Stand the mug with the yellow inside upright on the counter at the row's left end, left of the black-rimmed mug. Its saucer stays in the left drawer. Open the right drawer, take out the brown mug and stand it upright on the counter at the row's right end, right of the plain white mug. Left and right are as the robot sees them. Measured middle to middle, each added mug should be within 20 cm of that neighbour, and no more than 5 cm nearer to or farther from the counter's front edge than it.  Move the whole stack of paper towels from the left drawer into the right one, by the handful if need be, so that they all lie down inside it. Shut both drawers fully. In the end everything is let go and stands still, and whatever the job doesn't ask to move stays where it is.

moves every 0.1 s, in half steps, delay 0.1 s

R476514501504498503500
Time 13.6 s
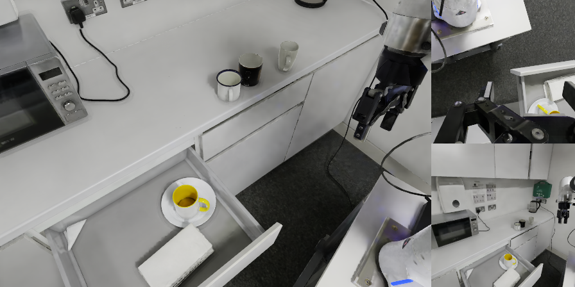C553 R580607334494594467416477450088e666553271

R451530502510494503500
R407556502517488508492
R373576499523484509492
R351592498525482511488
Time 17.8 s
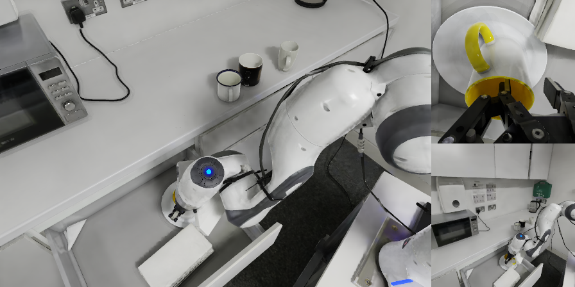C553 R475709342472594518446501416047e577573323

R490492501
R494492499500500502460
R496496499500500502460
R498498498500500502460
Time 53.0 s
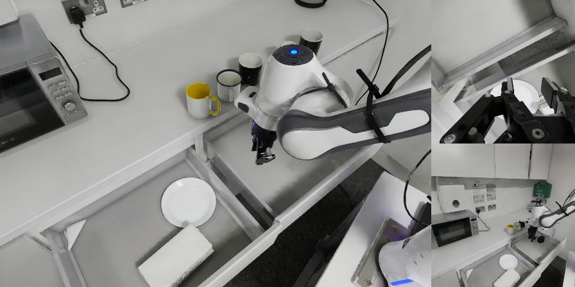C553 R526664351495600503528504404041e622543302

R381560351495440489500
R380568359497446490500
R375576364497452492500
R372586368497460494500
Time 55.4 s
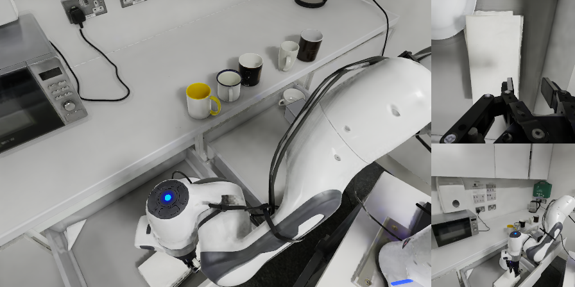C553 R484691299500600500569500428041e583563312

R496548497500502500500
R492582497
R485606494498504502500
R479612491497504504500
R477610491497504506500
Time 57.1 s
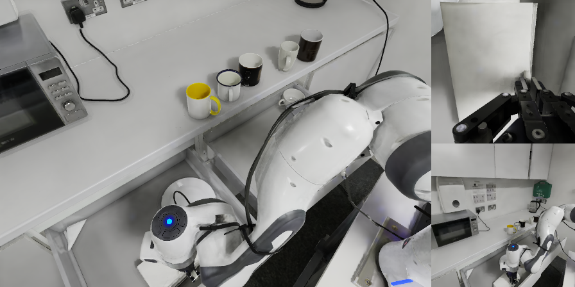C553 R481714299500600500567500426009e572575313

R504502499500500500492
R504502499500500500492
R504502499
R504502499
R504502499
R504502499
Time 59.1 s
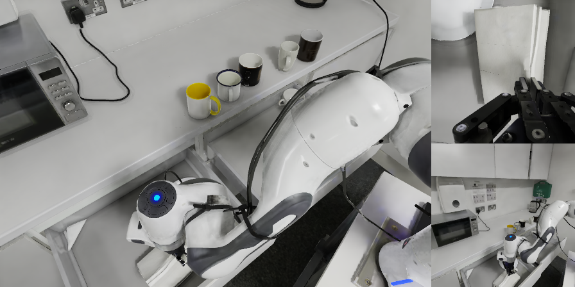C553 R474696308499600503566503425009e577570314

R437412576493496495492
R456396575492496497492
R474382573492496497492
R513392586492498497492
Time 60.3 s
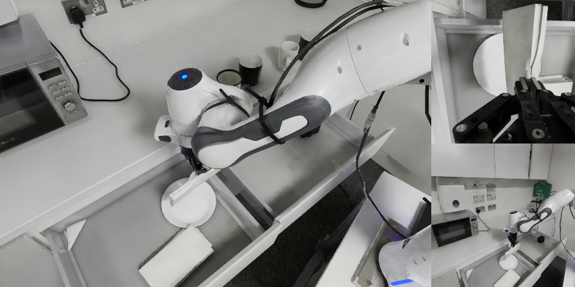C553 R494675362502600501563499422009e595559325

R629474638497500506492
R626474640
R624474640
R620476641497500506492
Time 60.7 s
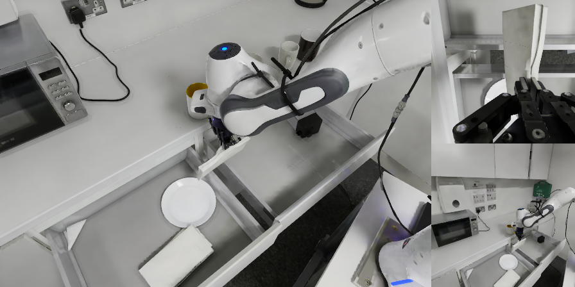C553 R514675386503600500561499421009e603556329

R618476641
R612496630499498506492
R605516621499498506492
R588550593497498506492
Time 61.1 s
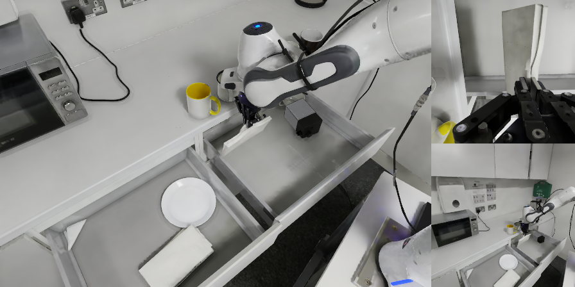C553 R534676407503600501559499419009e608556333

R573578570497496506492
R557592538497494506492
R550594515497494506492
R542572486497494506492
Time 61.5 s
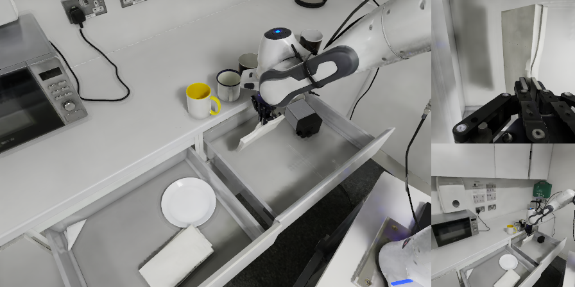C553 R547690415503600500559499419009e609558339

R541550467499494506492
R538522457499494506492
R541504453501496504492
R543490451501496504492
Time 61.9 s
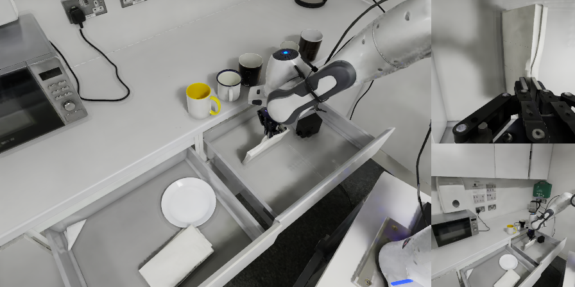C553 R552701408502600499559498419009e609559341

R545482450501496504492
R549482448501496504492
R550484446
R552490442501496504492
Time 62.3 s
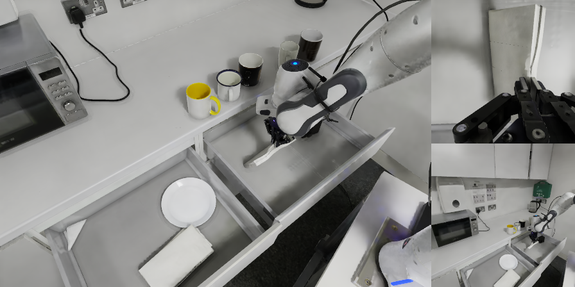C553 R560703399502600499559498420009e611556337

R552496442501496504492
R552504440501496504492
R552510440501496504492
R547522448
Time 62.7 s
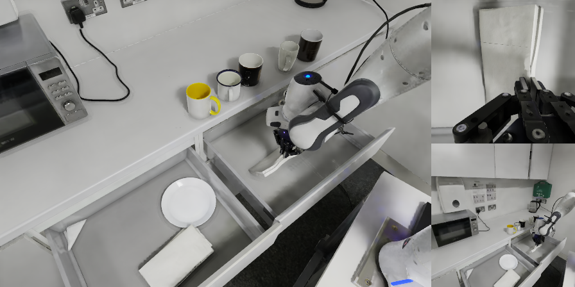C553 R567707389502600498560498420009e613554334

R544532456
R534544470
R526556483
R515564494
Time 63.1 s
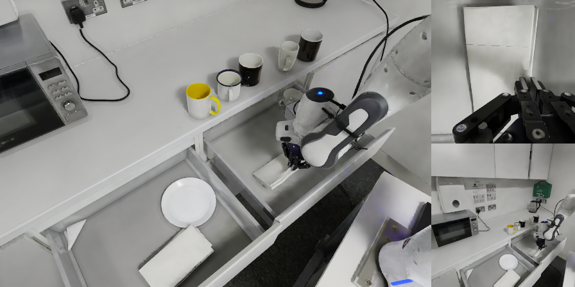C553 R573713382501600499560498420009e613555336

R506568499
R497548506
R492526511
R490508517502500502530
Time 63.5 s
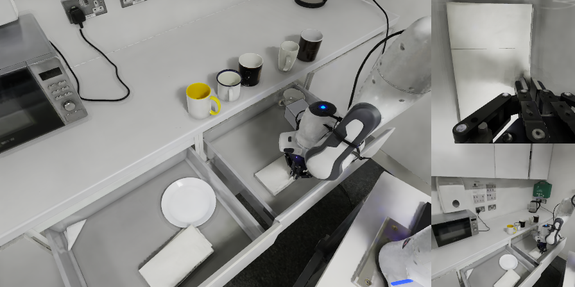C553 R575722379501600498560498420009e610559340

R487496522504500503530
R487492524504500501529
R487494522504500501519
R489494519502500500509
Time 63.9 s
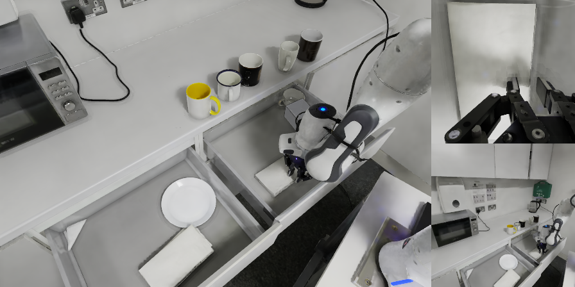C553 R574722381500600500560500420038e609559341

R492496511
R497500506
hold
R502502498
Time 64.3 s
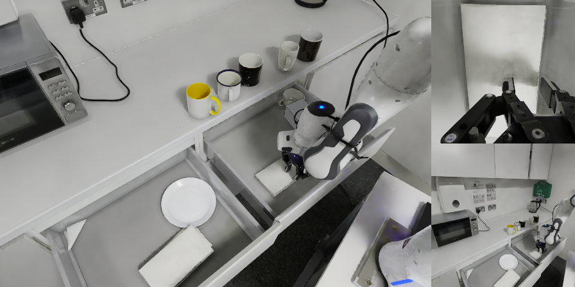C553 R573721382499600500560501420039e609560341

R504502497
R503502496
hold
hold
hold
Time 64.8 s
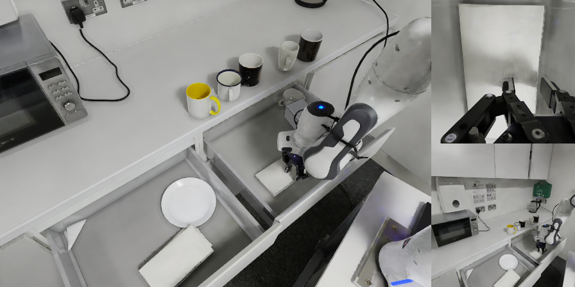C553 R573722382500600500560500420039e609560341

hold
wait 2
R498470498
R496438497
R487390490
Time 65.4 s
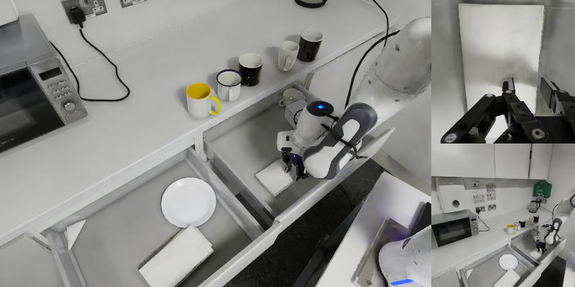C553 R573721382501600499561499420039e610558339

R484350486
R457340456502498502500
R439344425
R414388388502494500500
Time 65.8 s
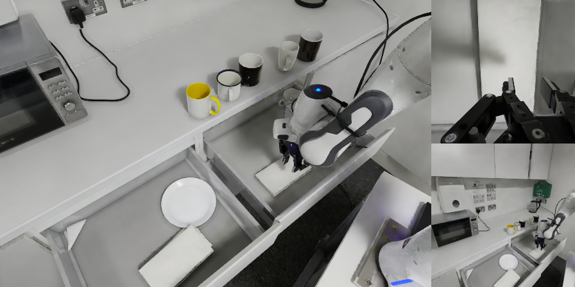C553 R565702380500600499560499420039e615551327

R397430367502494500500
R382466355502494500500
R373486352
R370494359500498502500
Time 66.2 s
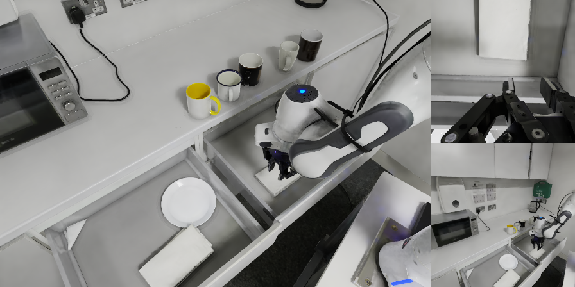C553 R544693357500600500564500423039e615547315

R364494369500496500500
R358496374
R353500375498496500500
R349504375
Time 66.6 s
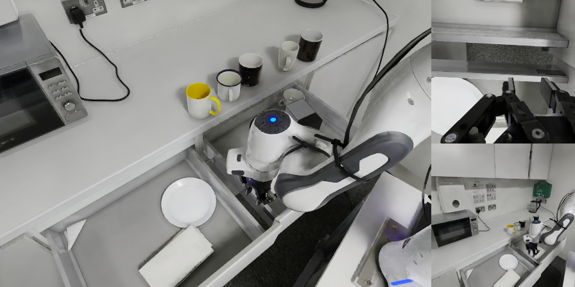C553 R526691339500600502566501425039e609548313

R349508375496498499500
R350516373
R352520373496498499500
R357526376
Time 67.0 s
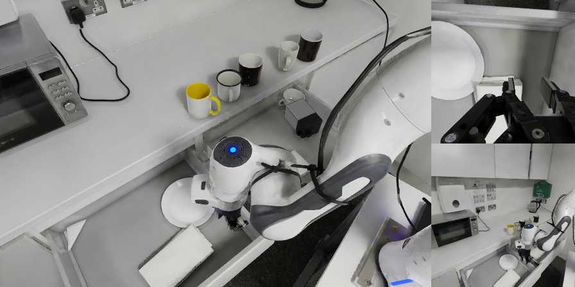C553 R505690320499600501567502426039e598553314

R363532379
R388530404
R411530427
R445524462
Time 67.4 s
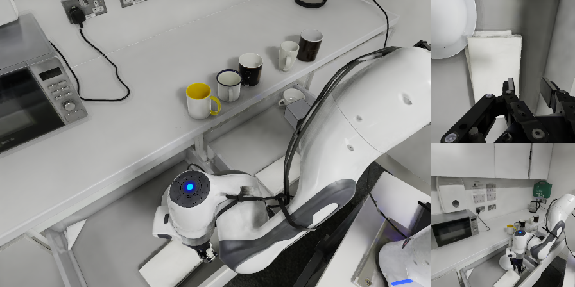C553 R488693302499600500567500426039e587560314

R468516486
R484510498
R492504501
R494502497
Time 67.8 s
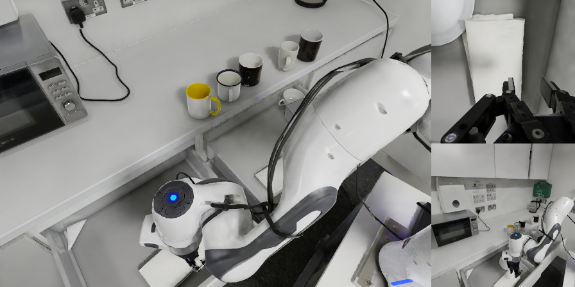C553 R485695301500600499567500426039e583564314

R497502496
R497502494
R499504496
hold
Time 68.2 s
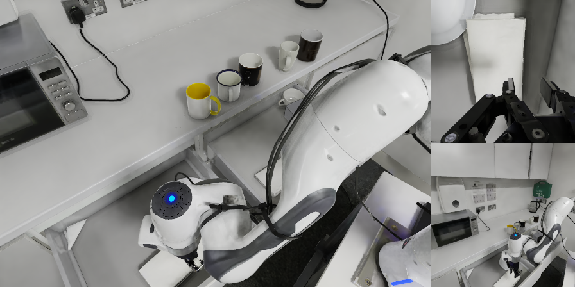C553 R484695301500600500567500426039e582564314

hold
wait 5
R499522496
R497548494
R493580491
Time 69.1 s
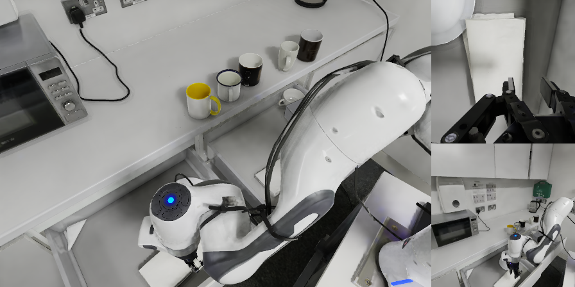C553 R485697301501600500567500426039e580566314

R488606486
R482612485
R480608485
R479582489
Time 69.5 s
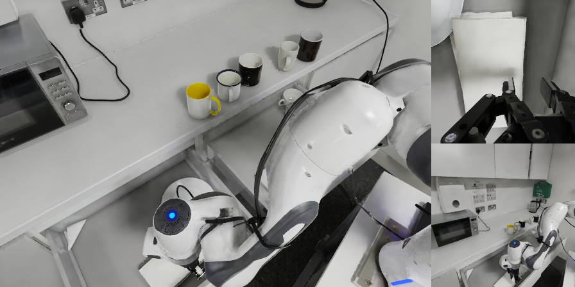C553 R485712299503600501567499426039e575572314

R479558493
R480528497
R482510498499500506500
R484502498499500506500
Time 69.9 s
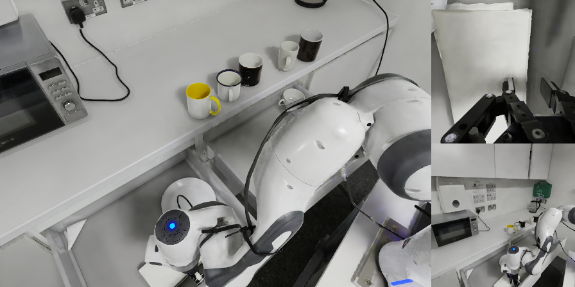C553 R484718299502600500567498426039e571577314

R488502498
R490504499499500506462
R492504499499500504462
R494504497499500504464
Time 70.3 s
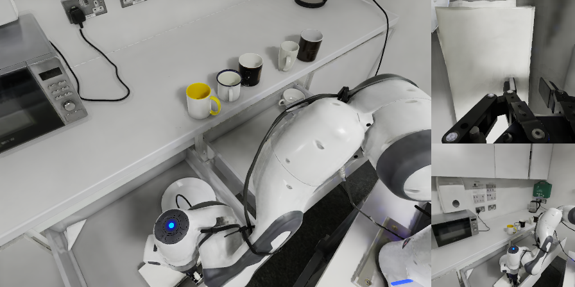C553 R483718299501600500567499426026e570577314

R499506496500500502475
R501506496500500502485
R502506498500500502492
R502504500498500502492
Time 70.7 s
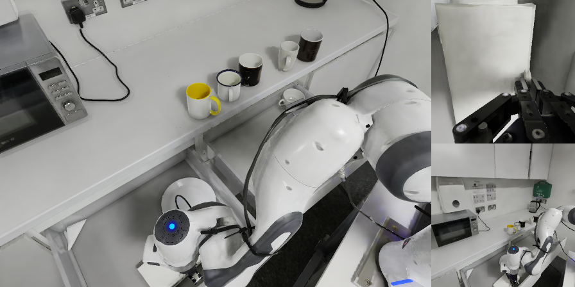C553 R482718298500600500567500426009e570578314

R502504500498498500492
R504502501
R504502501
hold
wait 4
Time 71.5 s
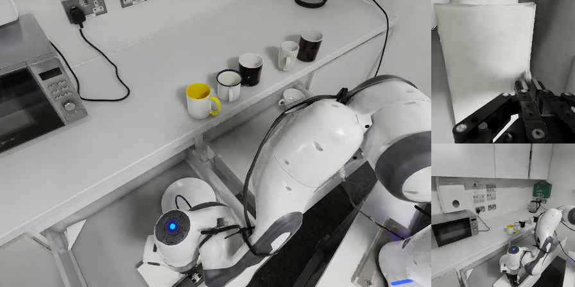C553 R482719298500600500567500426009e570578314

hold
hold
R499474504
R495448509
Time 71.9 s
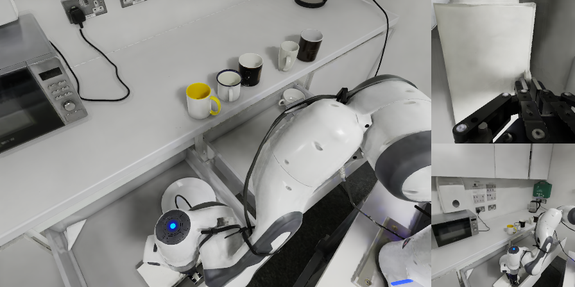C553 R482719298500600500568500427009e571577315

R485420518
R478394525
R469378538
R460374545
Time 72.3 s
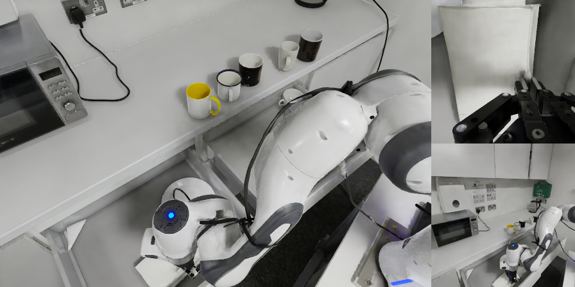C553 R479709303499600498568500427009e573575317

R450382556
R444396559
R443402563
R443404565
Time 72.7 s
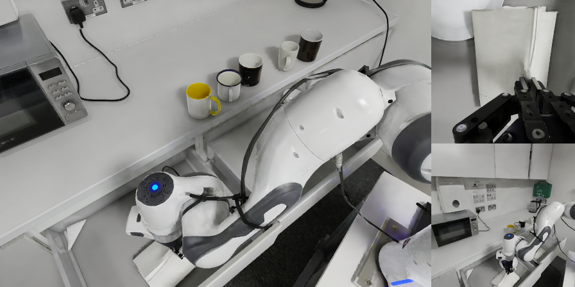C553 R472698312499600500568501427009e575573318

R460386559
R477368551
R510362562
R538358578501504496492
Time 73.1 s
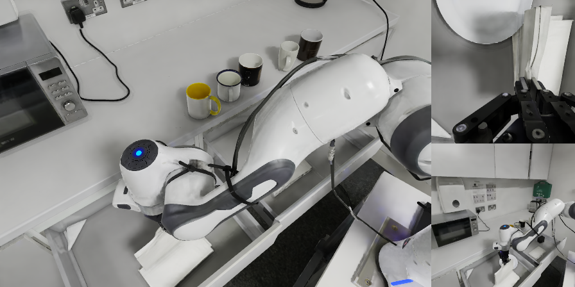C553 R467686323499600499568500427009e578571321

R575388601
R605420617501506496492
R630450626501506496492
R644466630501506496492
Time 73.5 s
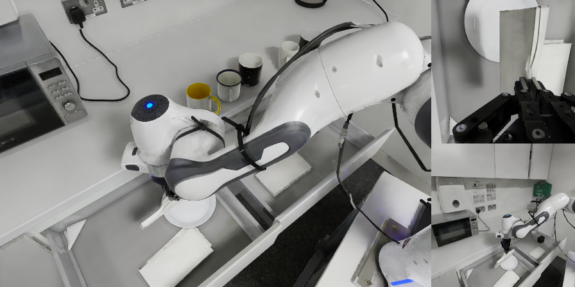C553 R477676343500600499567500425009e586564324

R642470632
R640470632502506500492
R636468631502506502492
R632466631502506502492
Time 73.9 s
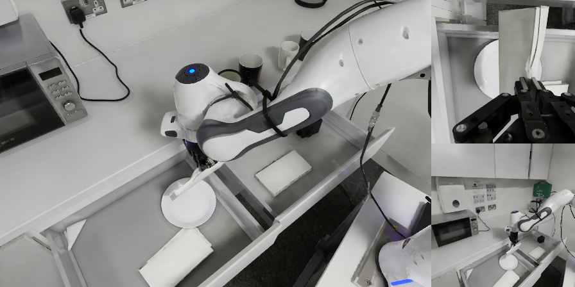C553 R497676366501600499565498424009e596559328

R630466630502506502492
R626466630504506503492
R622468631504506503492
R620468631502506502492
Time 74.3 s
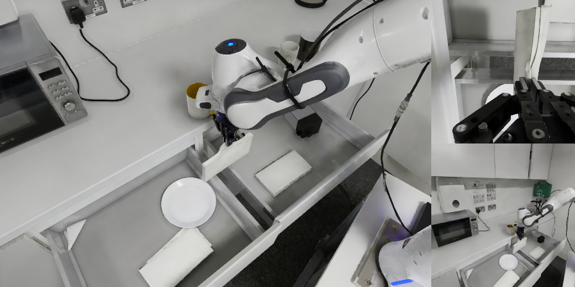C553 R517676390502600499563498422009e604556332

R616476627501504504492
R613484622501504504492
R600512598
R587540574
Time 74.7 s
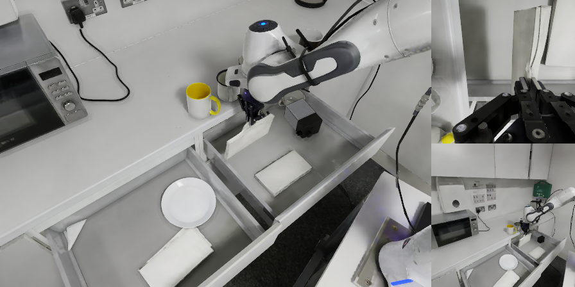C553 R537678411501600499561499421009e609556336

R568562535
R556570507
R544556476
R536538454
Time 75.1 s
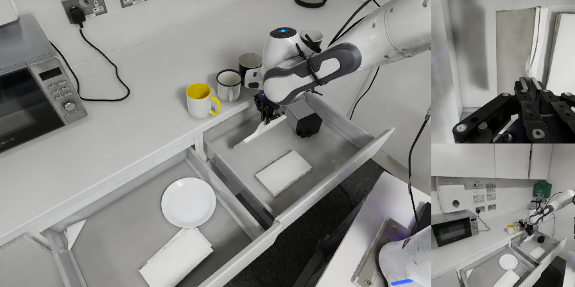C553 R549691415501600498561498421009e611558340

R534512444
R536494440
R541480439
R545472437
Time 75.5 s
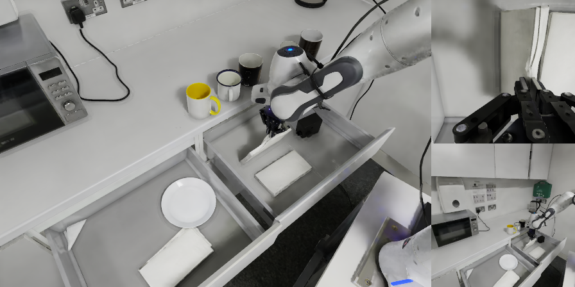C553 R554698408501600498562498421009e612558340

R547472436
R547474436
R547480434
R550486432
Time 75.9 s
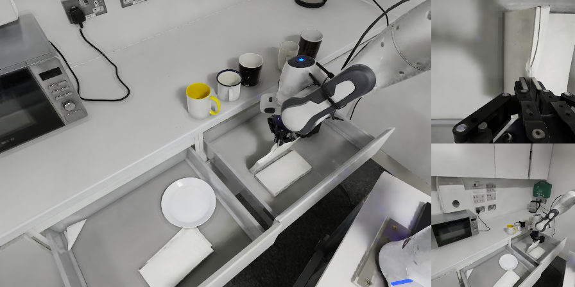C553 R561700399501600498562498421009e614554335

R550496430
R550502430
R547514438
R542524445
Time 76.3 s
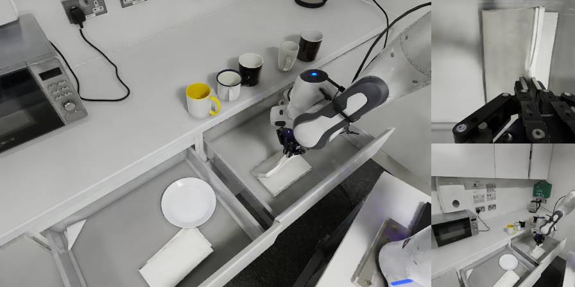C553 R568704389501600498562498422009e616552333

R532536460
R524546473
R516554486
R507558493
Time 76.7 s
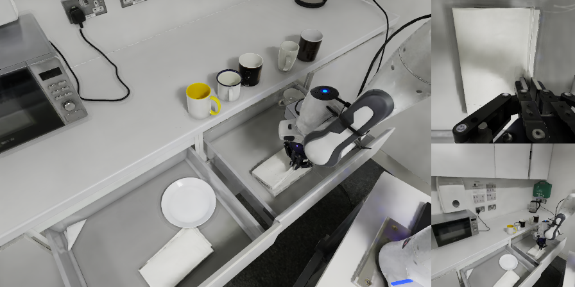C553 R574712382500600498563499422009e615554335

R498538498504506499492
R492518503504506499492
R489498509504506499530
R486488512504504499530
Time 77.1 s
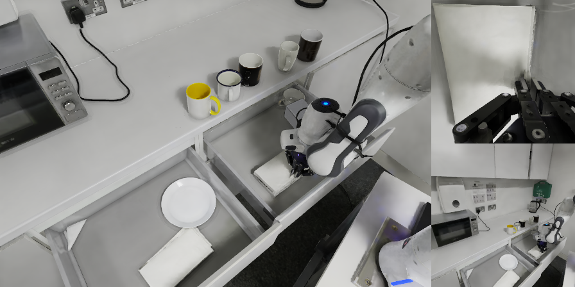C553 R575719380500600498562499422009e612557339

R486484514504504499529
R486484514504504499519
R488486513504504499510
R493488509
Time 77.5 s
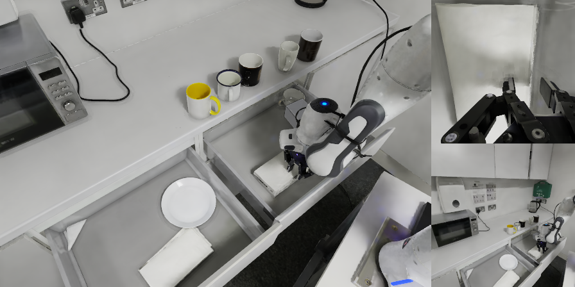C553 R574718381500600499561500421039e612557339

R499490504
R504492501
R506496499
R506498497
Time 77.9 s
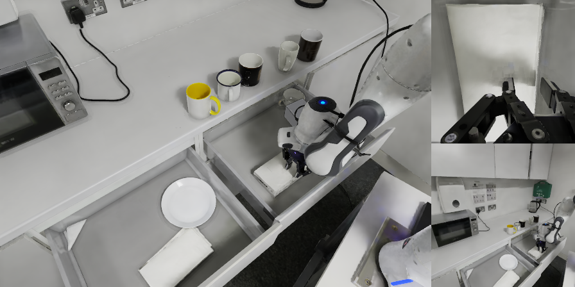C553 R573717383499600501560501420039e611557338

R507500495
R505500495
R503500494
R503500496
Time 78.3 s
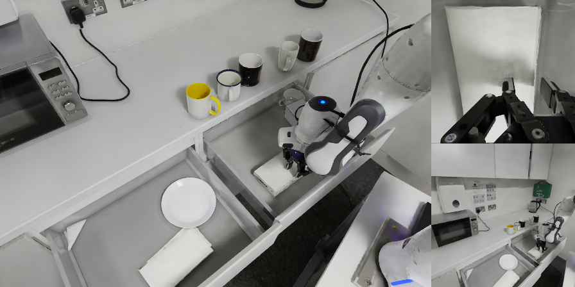C553 R573717382500600500560500420039e612557338

hold
hold
R497466496
R493432493
R473388476
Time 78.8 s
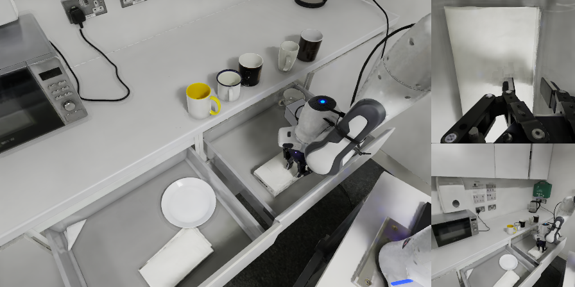C553 R573715382501600500561499421039e613554334

R455354458
R422368423500496502500
R395394393502494502500
R372438368500494502500
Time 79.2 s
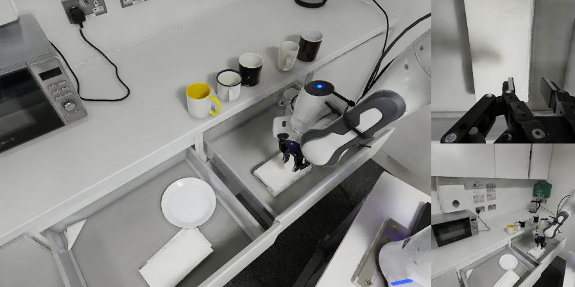C553 R562696375501600500562499421039e617548321

R358472354500496502500
R348492352497496504500
R344500358496496503500
R336500367496496501500
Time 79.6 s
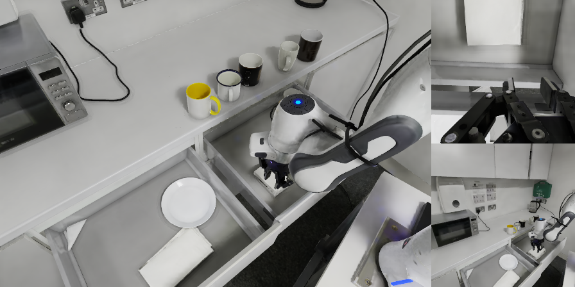C553 R542691352501600502565501424039e615546312

R330504370496496501500
R324512369494498501500
R322518367492498501500
R324530365492498499500
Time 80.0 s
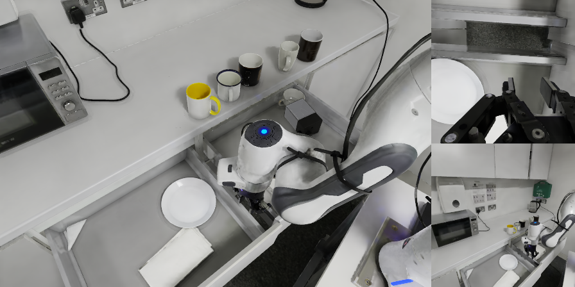C553 R520689331500600503567503426039e607549311

R324540365492498499500
R332554366492500499500
R338566369492502499500
R367566395492502499500
